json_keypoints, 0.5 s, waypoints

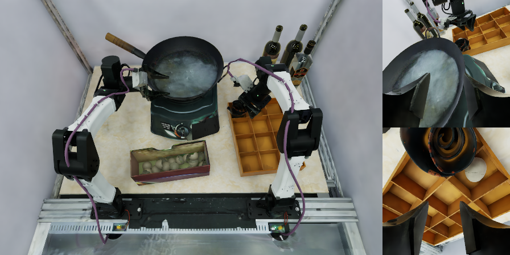R 386 -261 109, 13 22 -97, 75 -66 -5, 51. L 402 97 276, 8 -100 -5, -91 -6 -41, 58. Camera -154 -25 959, 48 3 -88, 0 -100 -4
{"right": {"points": [370.9, -287.4, 225.4, 359.7, -238.0, 111.0, 412.6, -284.8, 107.5]}, "left": {"points": [392.3, 216.2, 282.3, 367.1, 94.6, 260.3, 437.8, 99.0, 291.9]}}

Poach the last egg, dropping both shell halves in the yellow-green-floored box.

{"right": {"points": [418.4, -310.0, 207.8, 396.5, -258.8, 95.9, 450.2, -302.5, 87.1]}, "left": {"points": [450.5, 197.2, 287.0, 424.0, 75.1, 269.4, 493.2, 79.9, 304.7]}}
